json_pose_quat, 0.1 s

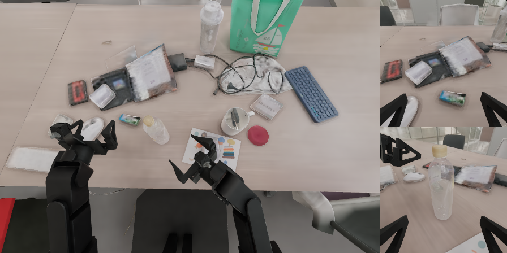R 369 -38 159, 61 75 -26, 77 -64 -3, 99. L 444 234 180, 94 0 -35, 0 -100 1, 99. Camera 304 -64 625, 29 1 -96, 1 -100 -1
{"right": {"position": [0.369, -0.038, 0.159], "rotation": [0.269, -0.724, -0.326, -0.545], "gripper": 0.099}, "left": {"position": [0.444, 0.234, 0.180], "rotation": [0.004, 0.822, 0.002, 0.569], "gripper": 0.099}}

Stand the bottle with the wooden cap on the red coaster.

{"right": {"position": [0.378, -0.018, 0.155], "rotation": [0.270, -0.720, -0.330, -0.547], "gripper": 0.100}}
